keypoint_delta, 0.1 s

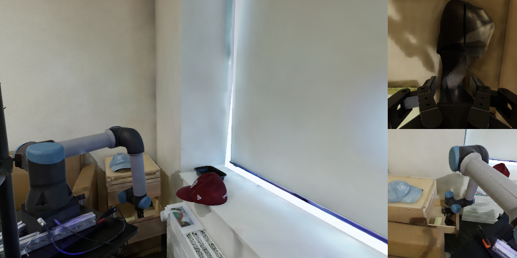R -362 840 1261, 0 100 0, 44 0 -90, 52. Camera 530, 0 13 99, 100 -2 0

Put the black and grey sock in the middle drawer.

R501499500485500530514500471
